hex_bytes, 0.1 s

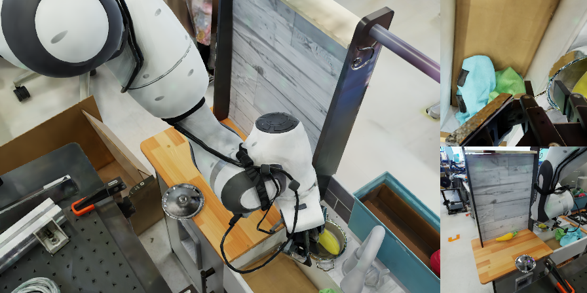R 183 845 386, 27 93 -24, 61 3 79, 26. Camera 884, 0 78 62, 100 0 0

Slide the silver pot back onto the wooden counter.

800800800800800800AF1
